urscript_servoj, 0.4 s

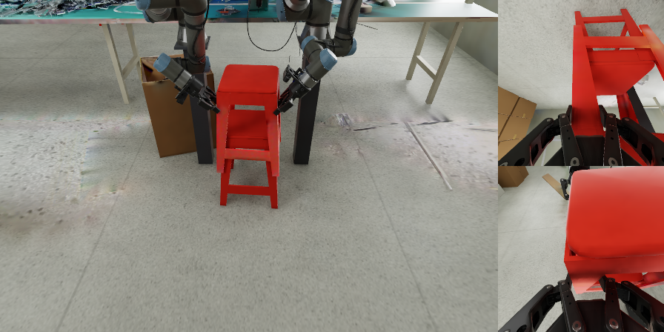R joints 104 -137 -139 -8 54 114, -378 -100 -161, 5 64 -76, 100 -9 0, 56. L joints 105 -159 -138 50 135 120, -355 156 -165, -7 -74 -67, 100 -9 -1, 55. Camera -1612 -3 553, 76 2 -64, 1 -100 -1
servoj([1.8228, -2.3894, -2.4241, -0.1449, 0.9350, 1.9843]) # right
rq_move(93) # right
servoj([1.8249, -2.7830, -2.4104, 0.8813, 2.3557, 2.0924]) # left
rq_move(94) # left

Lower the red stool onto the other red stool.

servoj([1.8233, -2.5842, -2.3593, -0.0162, 0.9343, 1.9869]) # right
rq_move(206) # right
servoj([1.8248, -2.9501, -2.3014, 0.9427, 2.3562, 2.0951]) # left
rq_move(209) # left
